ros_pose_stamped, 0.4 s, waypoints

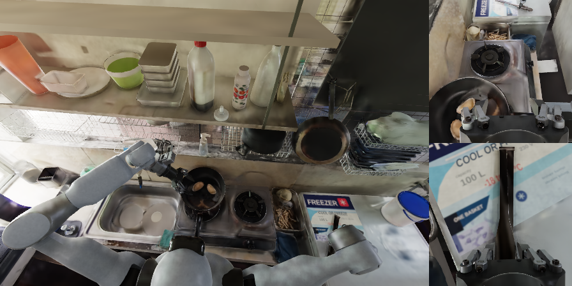R 273 -738 254, 29 -18 -94, -45 -89 3, 37. L 364 56 614, 2 -59 -80, -100 -3 -1, 70. Camera -56 -66 1383, 68 4 -73, 8 -100 2
right_pose: {position: {x: 0.2733, y: -0.7382, z: 0.2540}, orientation: {x: 0.959, y: -0.224, z: 0.166, w: 0.054}}
right_gripper: {position: 0.0375}
left_pose: {position: {x: 0.3640, y: 0.0562, z: 0.6145}, orientation: {x: 0.682, y: -0.661, z: 0.226, w: 0.215}}
left_gripper: {position: 0.0704}

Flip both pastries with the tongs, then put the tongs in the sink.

right_pose: {position: {x: 0.2785, y: -0.7304, z: 0.3158}, orientation: {x: 0.962, y: -0.204, z: 0.173, w: 0.048}}
right_gripper: {position: 0.0000}
left_pose: {position: {x: 0.3641, y: 0.0567, z: 0.6142}, orientation: {x: 0.682, y: -0.661, z: 0.226, w: 0.214}}
left_gripper: {position: 0.0699}
